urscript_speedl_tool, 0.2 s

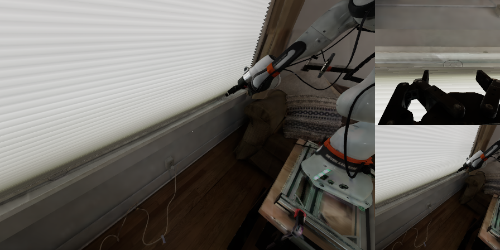R 334 406 936, -40 81 42, -73 0 -69, 88. Camera 813, 3 60 80, 100 -6 0

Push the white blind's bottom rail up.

speedl(in_tool([-0.001, -0.002, 0.002, 0.00, 0.00, 0.00]), a=5)
rq_move(0)
